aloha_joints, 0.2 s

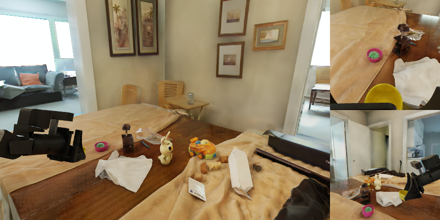R joints 34 63 24 14 1 0, 276 182 91, 76 49 -42, 54 -84 0, 55. Camera 126 -466 437, 63 72 -29, 76 -65 0
[0.591, 1.103, 0.417, 0.247, 0.018, 0.007, 0.75]

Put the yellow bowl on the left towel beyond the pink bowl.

[0.633, 1.255, 0.601, 0.125, 0.042, 0.016, 0.20]
